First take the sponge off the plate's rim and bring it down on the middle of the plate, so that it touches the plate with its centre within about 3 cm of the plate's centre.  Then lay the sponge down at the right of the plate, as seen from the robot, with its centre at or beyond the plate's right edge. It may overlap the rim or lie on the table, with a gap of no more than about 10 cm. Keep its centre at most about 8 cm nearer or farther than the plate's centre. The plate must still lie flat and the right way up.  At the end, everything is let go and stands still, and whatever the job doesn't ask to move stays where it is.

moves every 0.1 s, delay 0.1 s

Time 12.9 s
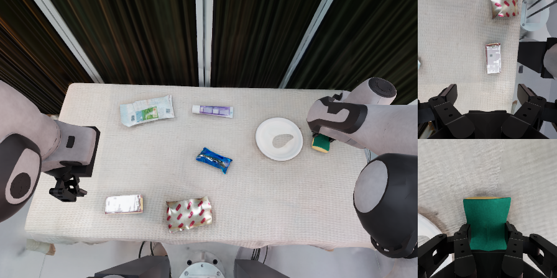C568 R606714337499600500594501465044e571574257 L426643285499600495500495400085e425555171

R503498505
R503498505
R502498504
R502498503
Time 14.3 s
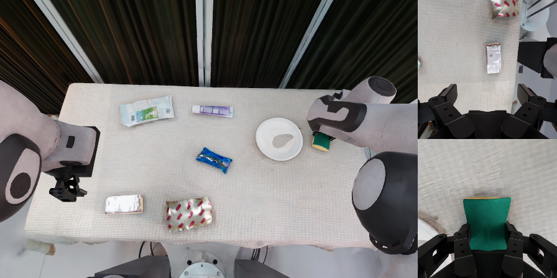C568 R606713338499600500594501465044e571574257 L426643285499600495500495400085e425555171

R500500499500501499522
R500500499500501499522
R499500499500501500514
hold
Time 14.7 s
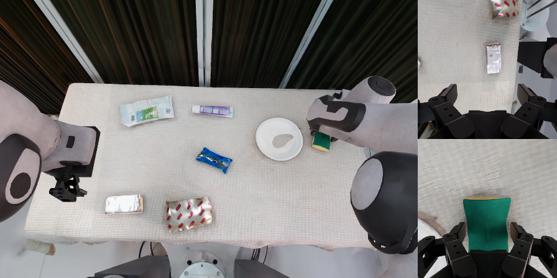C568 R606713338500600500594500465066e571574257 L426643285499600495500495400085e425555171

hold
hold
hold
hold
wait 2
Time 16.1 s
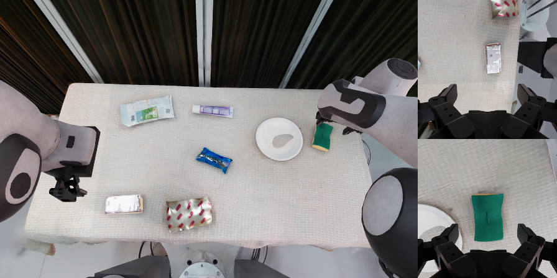C568 R606692338498600501593502463084e568565248 L426643285499600495500495400085e425555171

R500467479
R501484483
R502494488499498498500
R503498491499498498500
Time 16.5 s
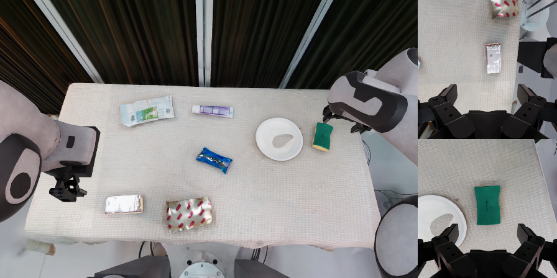C568 R605684335498600501593503463084e566560241 L426643285499600495500495400085e425555171

R503497492499498497500
R504496494499498497500
R504495495500498497500
R503495496
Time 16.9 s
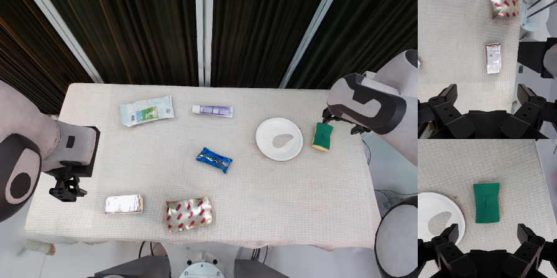C568 R606684334499600500593501464084e566560241 L426643285499600495500495400085e425555171

R502495497
R501497498
hold
hold
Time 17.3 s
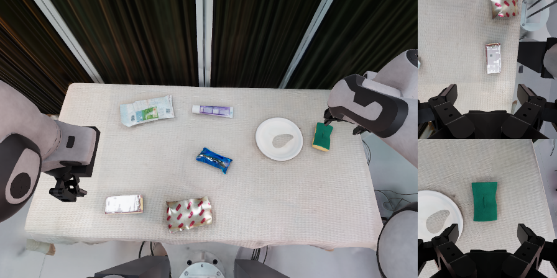C568 R606683333500600500594500465084e565559240 L426643285499600495500495400085e425555171

R501502501
R501502501
R501501501
hold
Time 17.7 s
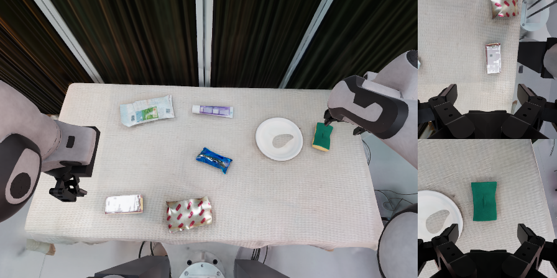C568 R606683333500600501594500465084e565559240 L426643285499600495500495400085e425555171

R500501502
R500501502
R500501502
R500501502
R500501502
R500501502
R500501502
R500501502
R500501502
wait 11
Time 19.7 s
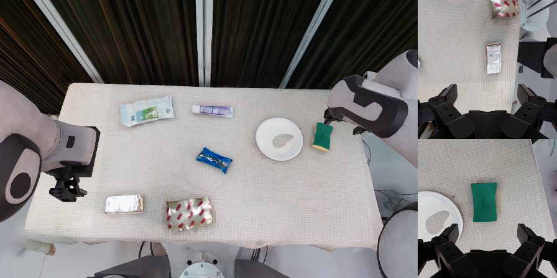C568 R606683333500600500594500465084e565559240 L426643285499600495500495400085e425555171

hold
hold
hold
hold
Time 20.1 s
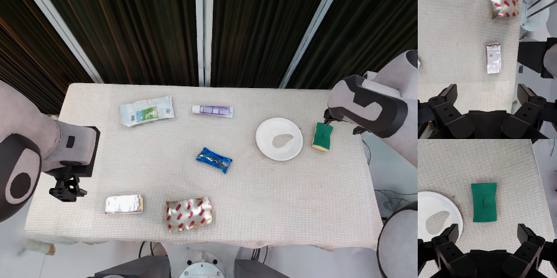C568 R606683333500600501594500465084e565559240 L426643285499600495500495400085e425555171

done
